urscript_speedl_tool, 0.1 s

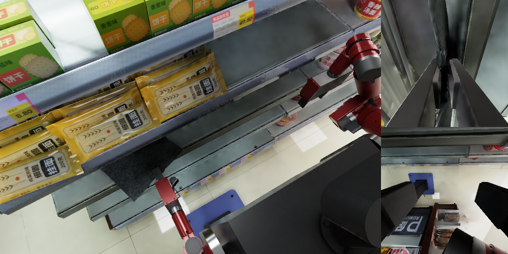R 462 746 464, 0 100 -2, 88 1 47, 78. L -121 825 197, -47 19 86, 9 98 -16, 9. Camera 1173, 0 91 42, 100 0 0

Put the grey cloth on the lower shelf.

speedl(in_tool([0.000, 0.000, 0.000, 0.00, 0.00, 0.00]), a=5) # right
rq_move(1) # right
speedl(in_tool([-0.002, -0.119, -0.137, 0.67, 0.01, -0.05]), a=5) # left
rq_move(255) # left
